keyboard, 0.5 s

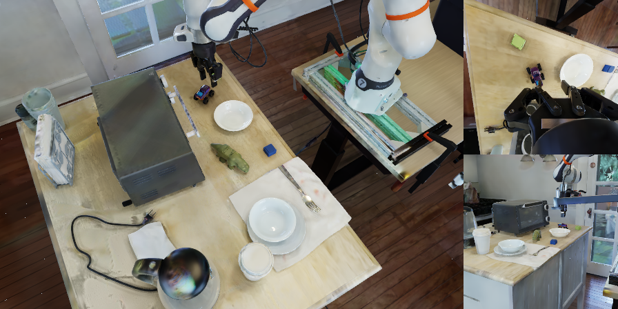R -74 904 871, 6 99 -15, 68 -15 -72, 55. Camera 1015, 1 85 53, 100 -1 0

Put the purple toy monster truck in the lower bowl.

> a12 f10 w2 i3 q4 j3 x1
